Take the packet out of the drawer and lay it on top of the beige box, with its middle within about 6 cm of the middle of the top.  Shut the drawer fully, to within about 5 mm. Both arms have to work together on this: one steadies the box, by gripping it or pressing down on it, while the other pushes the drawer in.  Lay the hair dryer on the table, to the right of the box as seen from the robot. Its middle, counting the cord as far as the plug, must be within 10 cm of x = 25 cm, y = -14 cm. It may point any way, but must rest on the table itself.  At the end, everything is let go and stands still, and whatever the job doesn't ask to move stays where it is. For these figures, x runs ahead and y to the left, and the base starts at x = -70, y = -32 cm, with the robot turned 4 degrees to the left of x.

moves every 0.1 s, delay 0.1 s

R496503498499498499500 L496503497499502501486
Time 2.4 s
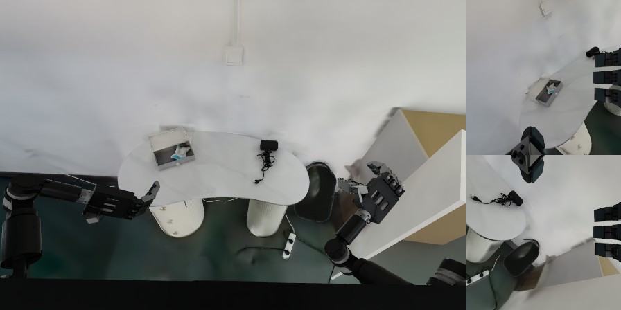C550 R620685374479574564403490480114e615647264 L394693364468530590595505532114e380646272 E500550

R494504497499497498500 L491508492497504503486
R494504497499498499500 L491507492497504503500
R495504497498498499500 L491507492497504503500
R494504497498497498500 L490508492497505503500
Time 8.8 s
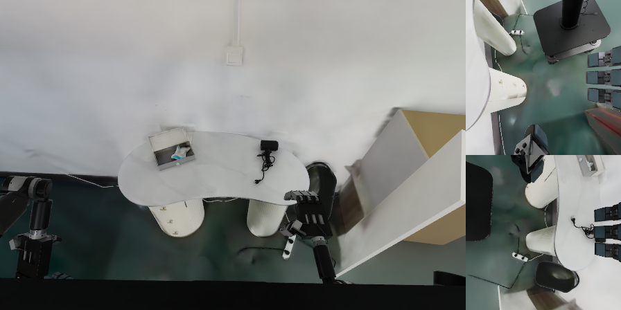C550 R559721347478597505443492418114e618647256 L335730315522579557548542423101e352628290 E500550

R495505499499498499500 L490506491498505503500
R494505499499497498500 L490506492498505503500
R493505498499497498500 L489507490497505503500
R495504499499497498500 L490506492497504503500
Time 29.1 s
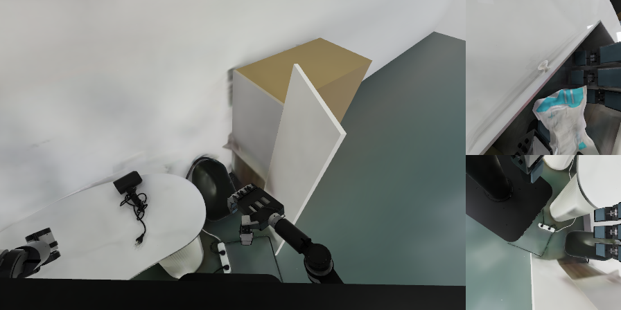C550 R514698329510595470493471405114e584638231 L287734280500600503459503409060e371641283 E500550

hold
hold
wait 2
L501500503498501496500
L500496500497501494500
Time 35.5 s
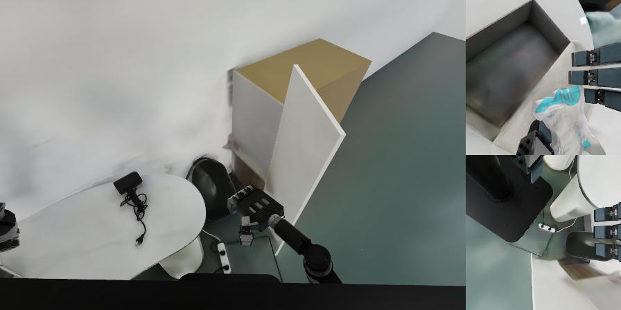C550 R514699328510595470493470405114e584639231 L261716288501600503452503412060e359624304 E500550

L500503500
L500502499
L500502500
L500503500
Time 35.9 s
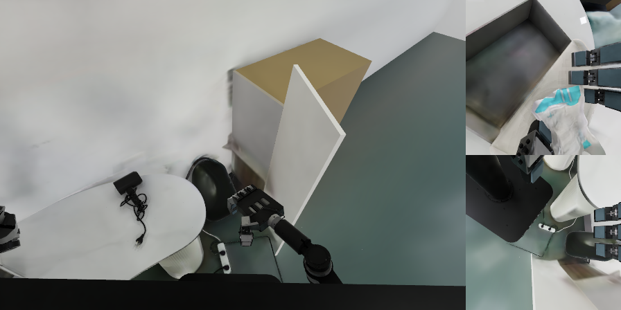C550 R514699328510595470493470405114e584639231 L261717288501600503452503412060e359625303 E500550

L500503500
L500503500
L500503500
L500503499
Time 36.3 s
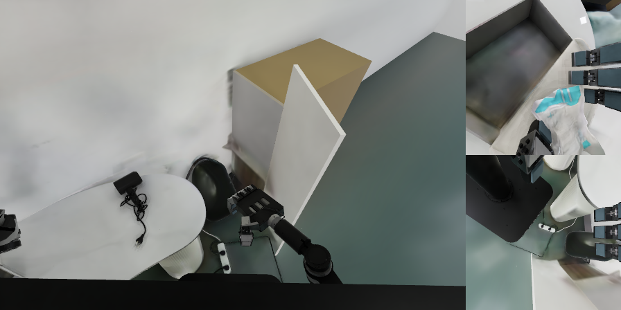C550 R514699328510595470493470405114e584639231 L261718289500600503452503412060e359626301 E500550

L500503499
L500503500
L500503500
L501503499
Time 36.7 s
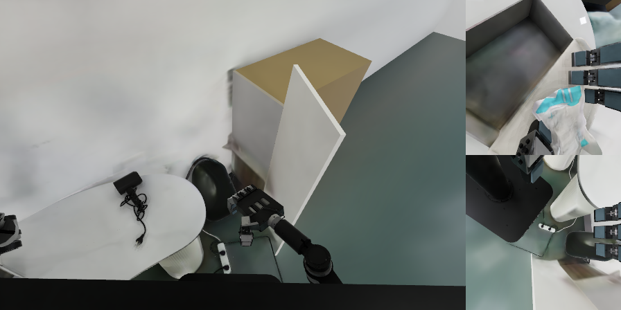C550 R514699328510595470493470405114e584639231 L261718288500600503453502412060e359627300 E500550

hold
hold
hold
hold
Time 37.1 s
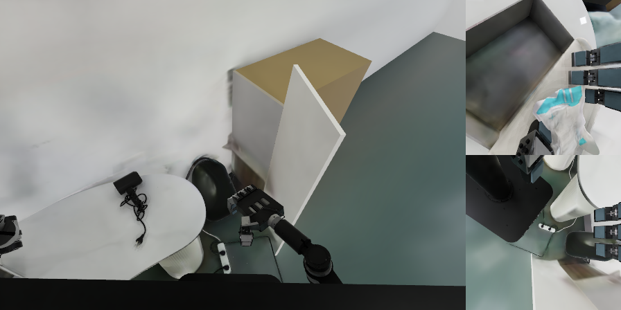C550 R514699328510595470493470405114e584639231 L261719288500600503453502412060e359628299 E500550

L500500500500500500539
L500500500500500500539
L499501501500500500510
hold
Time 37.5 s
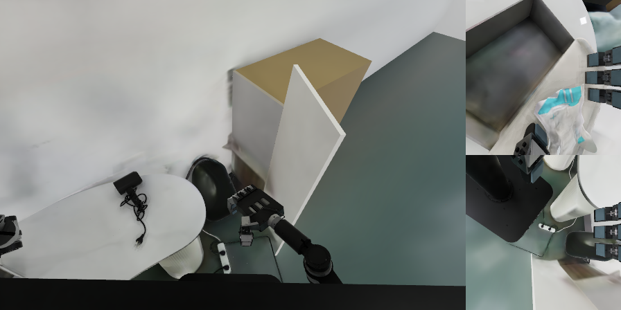C550 R514699328510595470493470405114e584639231 L261719288500600502453502412098e359628299 E500550

hold
hold
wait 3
L500495500
L500489500
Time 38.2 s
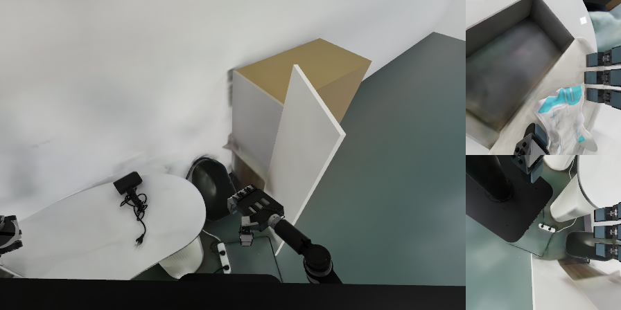C550 R514699328510595470493470405114e584639231 L261719288501600502452502412097e359627300 E500550

L501488500
L500488500
L500488501
L500487501
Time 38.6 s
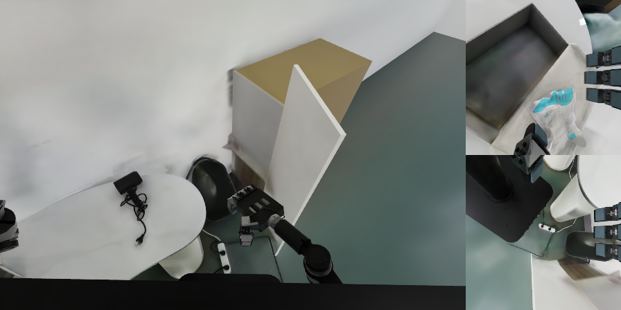C550 R514699328510595470493470405114e584639231 L262714287500600502453502412097e359622307 E500550

L500488501
L500488501
L500488501
L500488502
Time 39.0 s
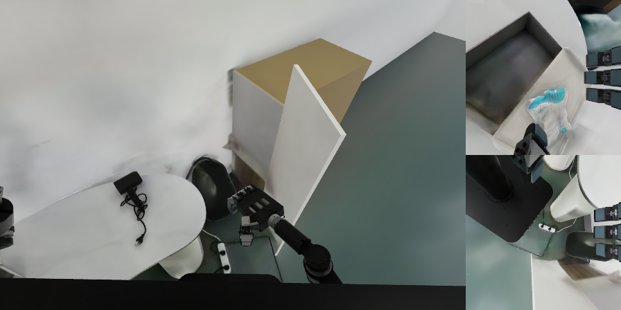C550 R514699328510595470493470405114e584639231 L262708288500600502452502412097e358617312 E500550

L500488501
L500488501
L500494501
hold
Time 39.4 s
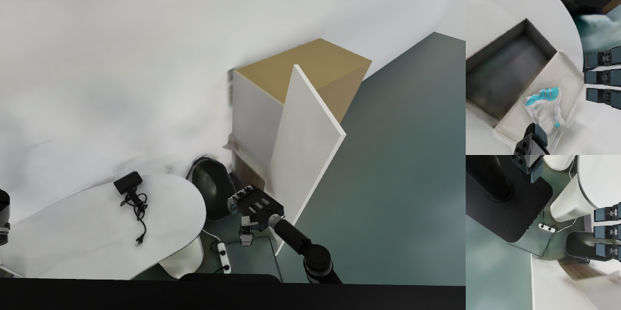C550 R514699328510595470493470405114e584639231 L261703288500600502452502412097e358612316 E500550

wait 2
B496498505
B491497510
B487495514
B483494516
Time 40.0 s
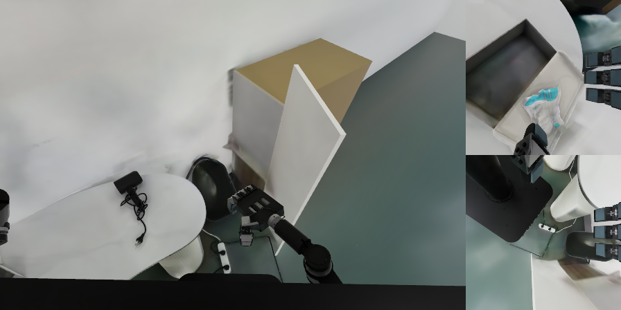C550 R514699328510595470493470405114e584639231 L261703288500600502452502412097e358612316 E500550

B482493518
B482493518
B482493518
B482493518
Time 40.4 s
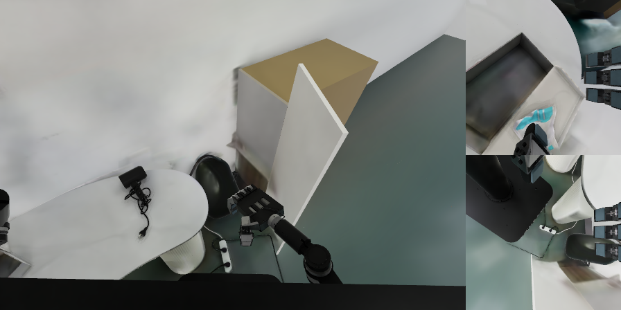C550 R514699328510595470493470405114e584639231 L261703288500600502452502412097e358612316 E500550

B482493518
B482493518
B482493518
B482493518
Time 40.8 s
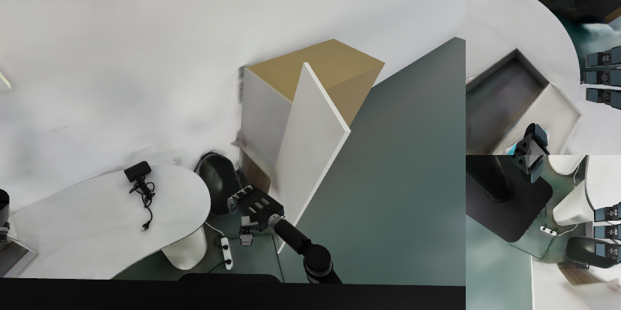C550 R514699328510595470493470405114e584639231 L261703288500600502452502412097e358612316 E500550

B482493519
B482493519
B482493519
B482493518
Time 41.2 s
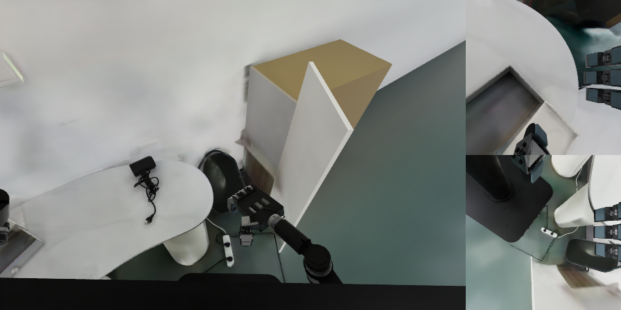C550 R514699328510595470493470405114e584639231 L261703288500600502452502412097e358612316 E500550

B482494518
B482494518
B482494518
B482493518
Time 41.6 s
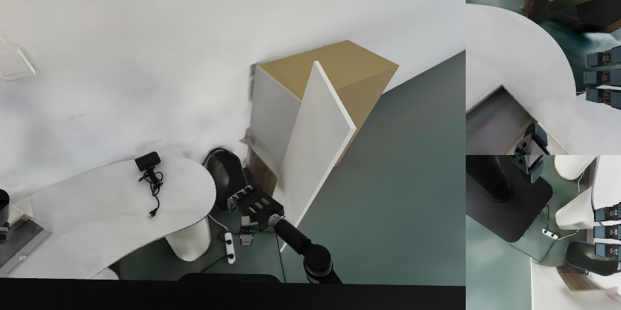C550 R514699328510595470493470405114e584639231 L261703288500600502452502412097e358612316 E500550

B482493519
B482493518
B482493518
B482493518
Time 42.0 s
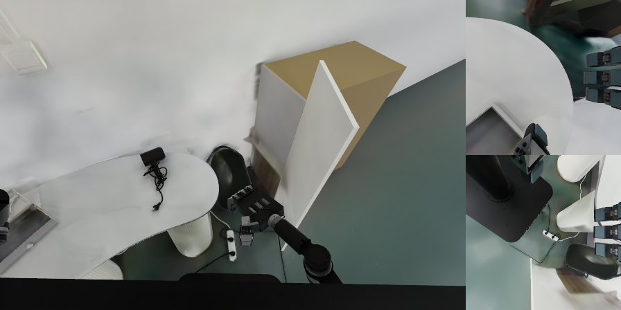C550 R514699328510595470493470405114e584639231 L261703288500600502452502412097e358612316 E500550

B482493519
B482493519
B482494518
B482494518
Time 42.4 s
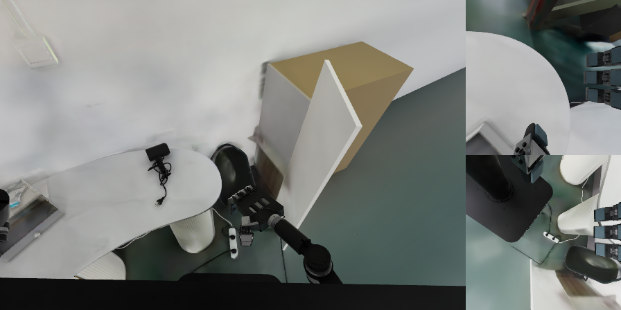C550 R514699328510595470493470405114e584639231 L261703288500600502452502412097e358612316 E500550

B482494518
B482493518
B482493519
B482493519
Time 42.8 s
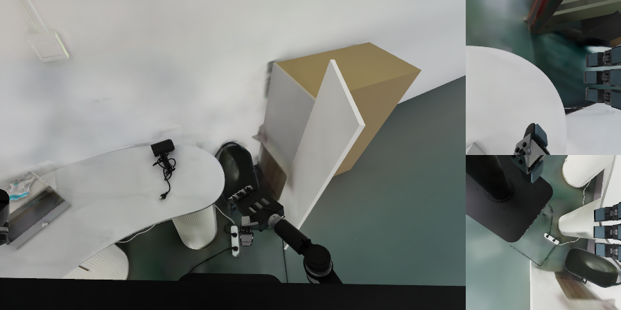C550 R514699328510595470493470405114e584639231 L261703288500600502452502412097e358612316 E500550

B482493518
B482493518
B482494518
B482494518
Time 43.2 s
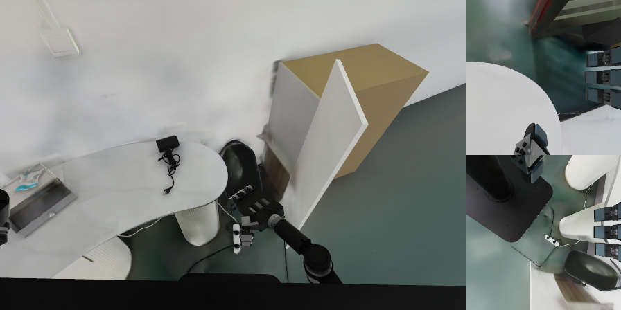C550 R514699328510595470493470405114e584639231 L261703288500600502452502412097e358612316 E500550

B482494518
B482493519
B482493519
B482493519
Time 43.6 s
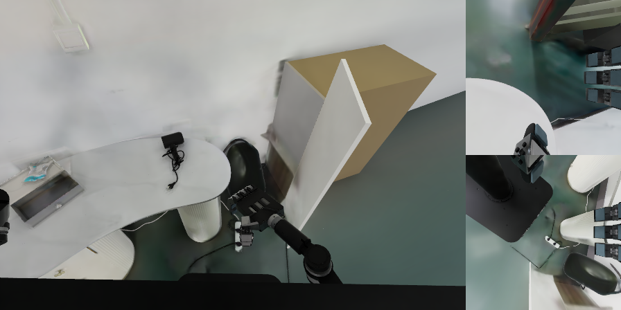C550 R514699328510595470493470405114e584639231 L261703288500600502452502412097e358612316 E500550

B490499519
B498505519
B506510519
B511514519
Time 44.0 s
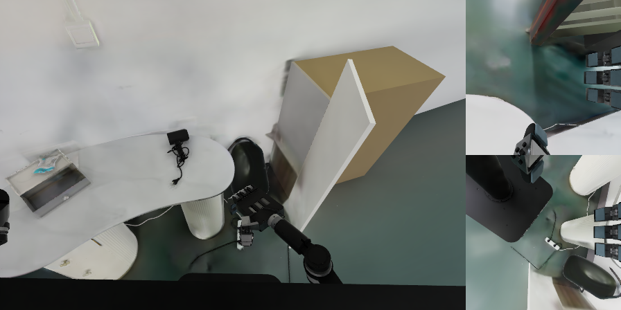C550 R514699328510595470493470405114e584639231 L261703288500600502452502412097e358612316 E500550

B513515518
B514515518
B513515519
B513515519
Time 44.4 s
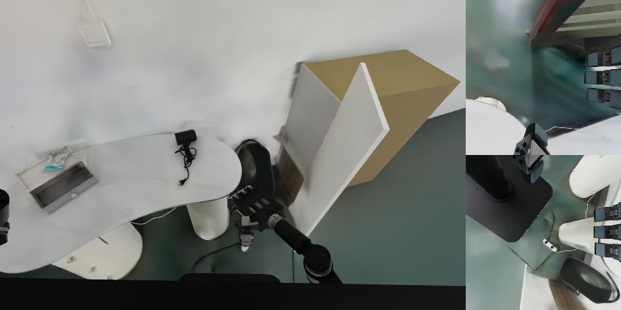C550 R514699328510595470493470405114e584639231 L261703288500600502452502412097e358612316 E500550

B513515519
B513514519
B513514519
B513514519
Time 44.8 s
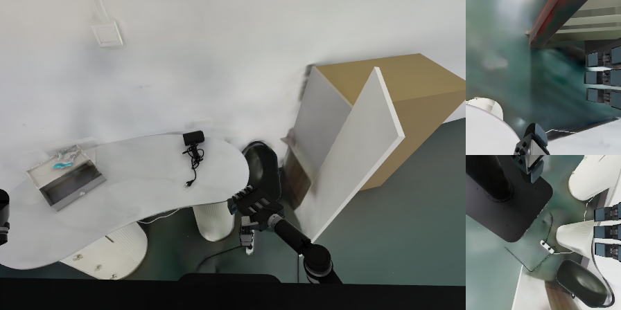C550 R514699328510595470493470405114e584639231 L261703288500600502452502412097e358612316 E500550

B513514519
B514515519
B514515519
B514515519
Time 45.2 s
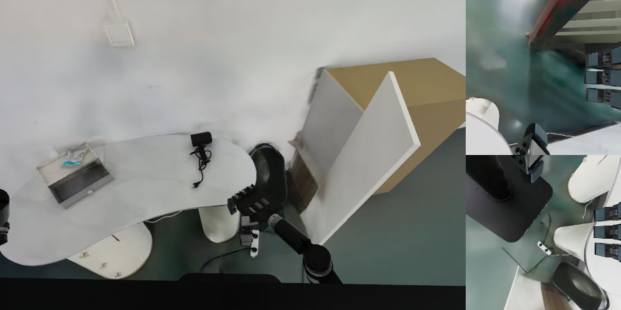C550 R514699328510595470493470405114e584639231 L261703288500600502452502412097e358612316 E500550

B513515519
B513514519
B513514519
B513514519
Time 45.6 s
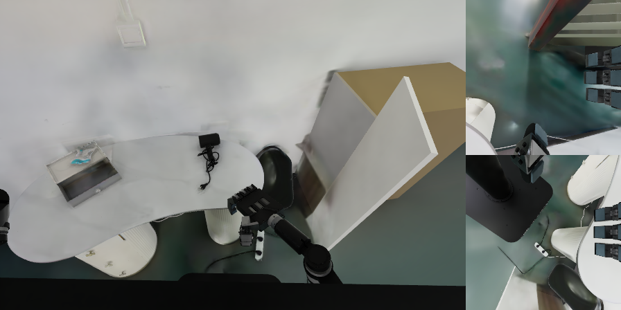C550 R514699328510595470493470405114e584639231 L261703288500600502452502412097e358612316 E500550

B513514519
B513515519
B514515519
B514515519
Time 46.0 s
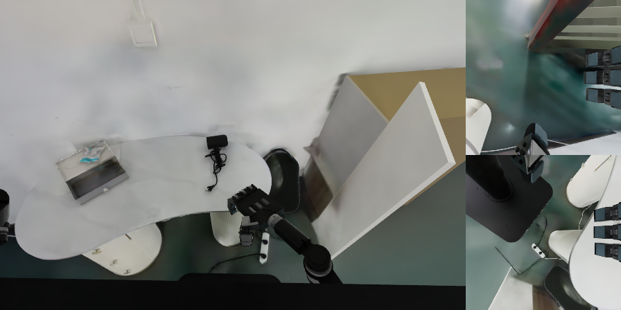C550 R514699328510595470493470405114e584639231 L261703288500600502452502412097e358612316 E500550

B514515519
B514514519
B513514519
B513514519
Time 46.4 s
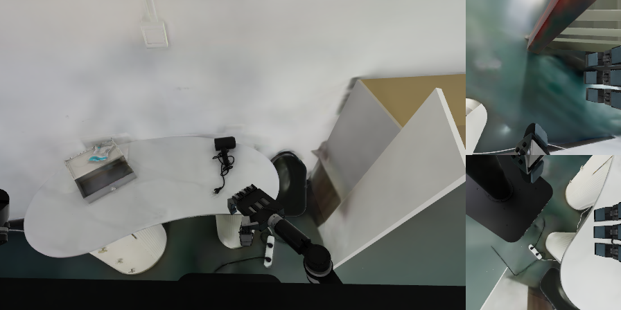C550 R514699328510595470493470405114e584639231 L261703288500600502452502412097e358612316 E500550

B513514519
B513515519
B513515519
B514515519
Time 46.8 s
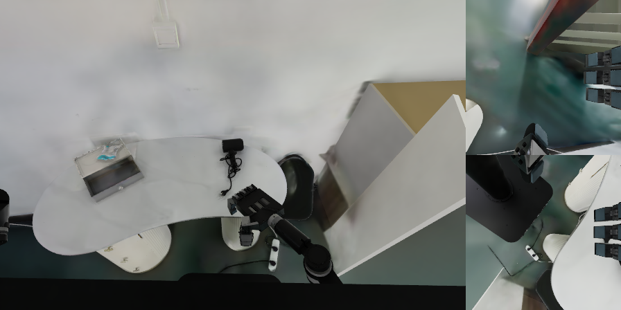C550 R514699328510595470493470405114e584639231 L261703288500600502452502412097e358612316 E500550

B514514519
B514514519
B514514519
B513514519
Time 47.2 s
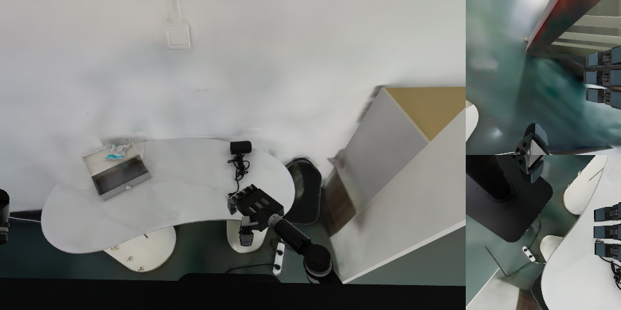C550 R514699328510595470493470405114e584639231 L261703288500600502452502412097e358612316 E500550

B513515519
B513515519
B513515519
B514514519
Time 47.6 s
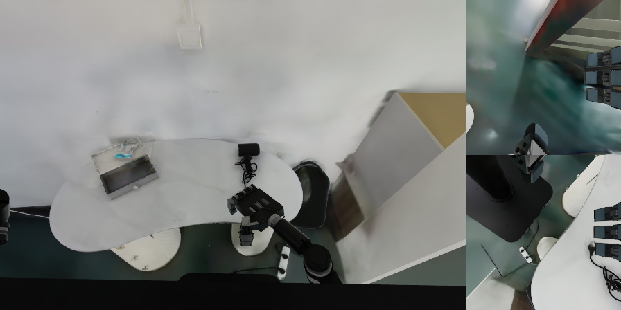C550 R514699328510595470493470405114e584639231 L261703288500600502452502412097e358612316 E500550

B514514519
B514514519
B514514519
B513515519
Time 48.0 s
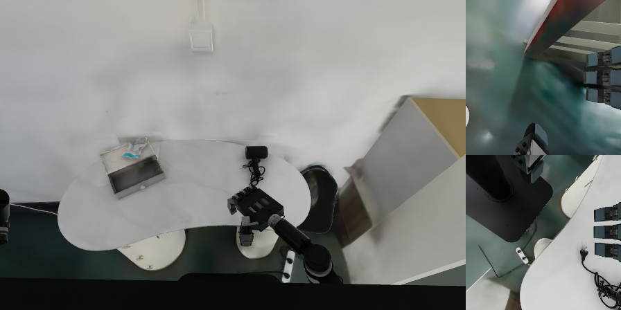C550 R514699328510595470493470405114e584639231 L261703288500600502452502412097e358612316 E500550

B513515519
B513515519
B514514519
B514514519
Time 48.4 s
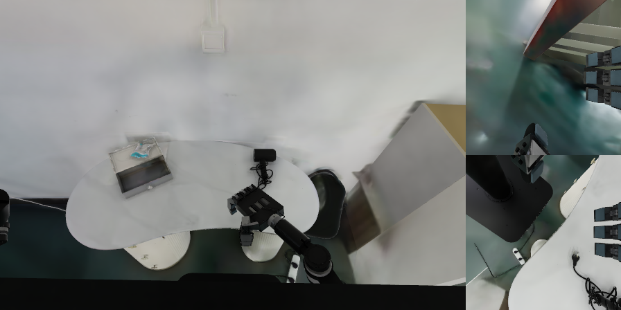C550 R514699328510595470493470405114e584639231 L261703288500600502452502412097e358612316 E500550

B514514519
B514514519
B513514519
B513514519
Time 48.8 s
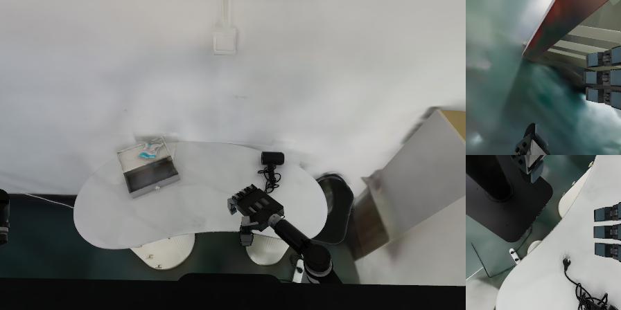C550 R514699328510595470493470405114e584639231 L261703288500600502452502412097e358612316 E500550

B513514519
B514514519
B514515519
B514515519
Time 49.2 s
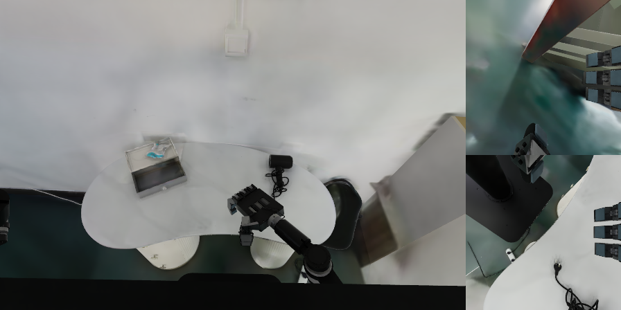C550 R514699328510595470493470405114e584639231 L261703288500600502452502412097e358612316 E500550

B514515519
B514514519
B514514519
B513514519
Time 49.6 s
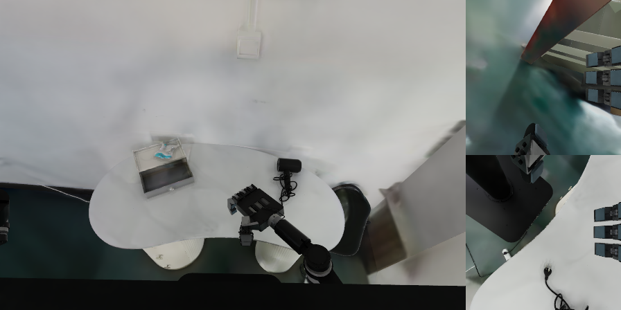C550 R514699328510595470493470405114e584639231 L261703288500600502452502412097e358612316 E500550

B513514519
B513514519
B514514519
B514514519
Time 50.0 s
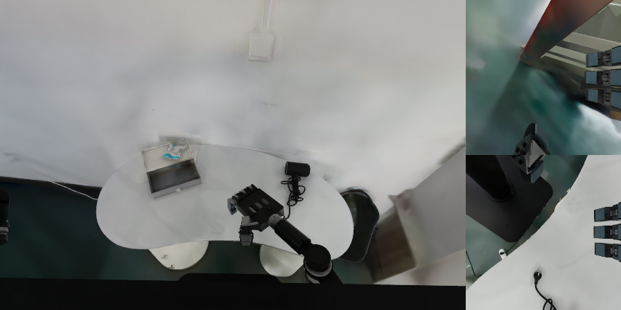C550 R514699328510595470493470405114e584639231 L261703288500600502452502412097e358612316 E500550

B514514519
B514515519
B514515519
B514515519
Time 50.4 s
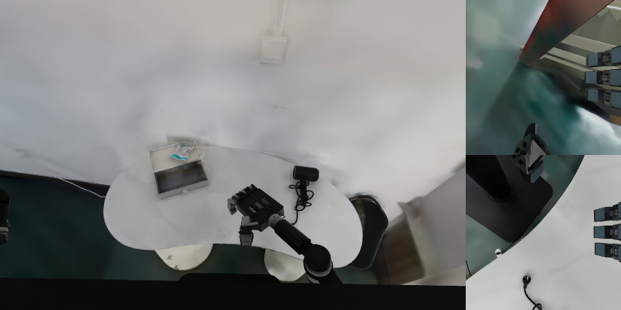C550 R514699328510595470493470405114e584639231 L261703288500600502452502412097e358612316 E500550

B514514519
B514514519
B514514519
B514514520
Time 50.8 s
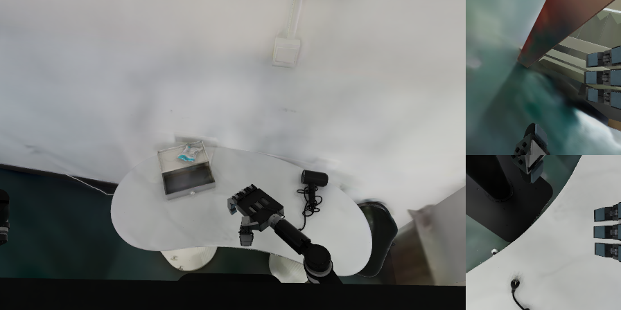C550 R514699328510595470493470405114e584639231 L261703288500600502452502412097e358612316 E500550

B514514519
B513514519
B513514519
B513514519
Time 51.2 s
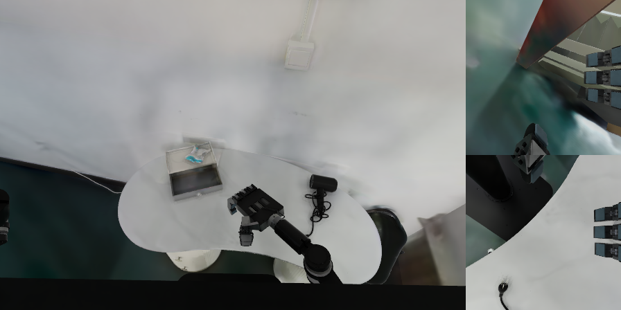C550 R514699328510595470493470405114e584639231 L261703288500600502452502412097e358612316 E500550

B514514519
B514514519
B514514519
B514514519
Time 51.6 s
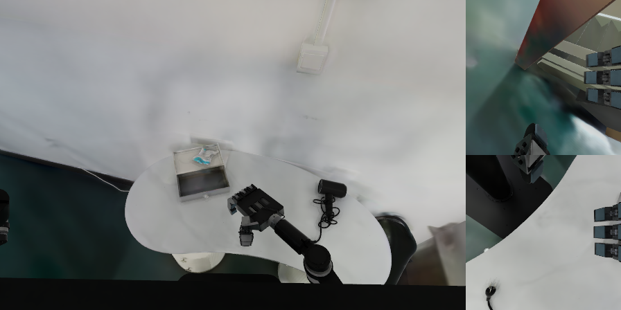C550 R514699328510595470493470405114e584639231 L261703288500600502452502412097e358612316 E500550

B514514519
B514514519
B514514519
B514514519
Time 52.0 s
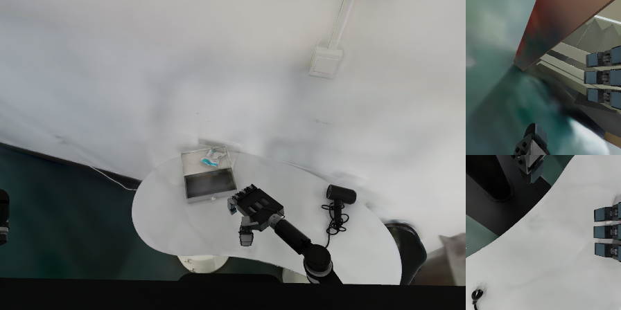C550 R514699328510595470493470405114e584639231 L261703288500600502452502412097e358612316 E500550

B514514519
B514514519
B514514519
B514514519
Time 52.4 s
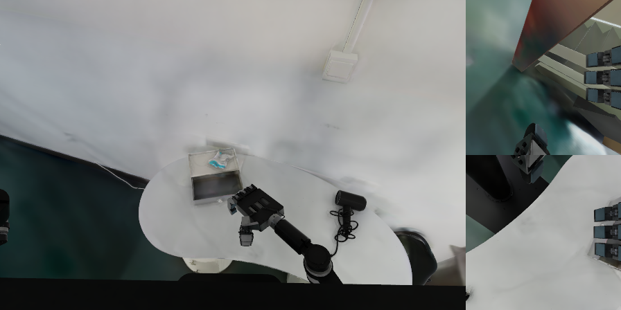C550 R514699328510595470493470405114e584639231 L261703288500600502452502412097e358612316 E500550

B514514519
B514514519
B510511515
B507507510
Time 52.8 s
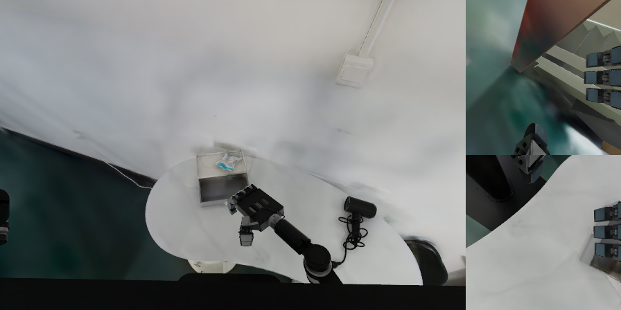C550 R514699328510595470493470405114e584639231 L261703288500600502452502412097e358612316 E500550

B504504506
hold
hold
hold
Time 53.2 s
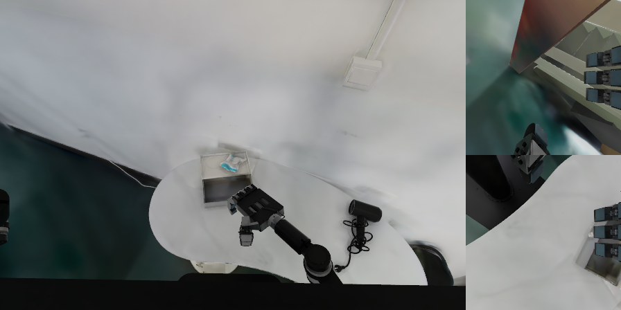C550 R514699328510595470493470405114e584639231 L261703288500600502452502412097e358612316 E500550

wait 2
Le501500500
L500499501498503500500e503502500
L499498501497506501500e506505499
L498497503496508502500e508508498
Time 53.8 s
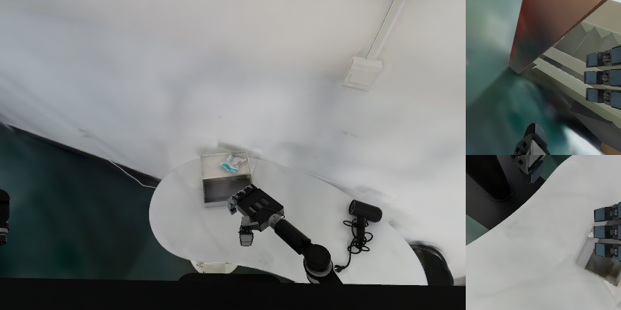C550 R514699328510595470493470405114e584639231 L261702288500600500450500413097e359612316 E500550

L498496505494510502500e511510498
L498496509493513502500e513511497
L499496513492516502500e515513496
L501495518491518503500e518514495
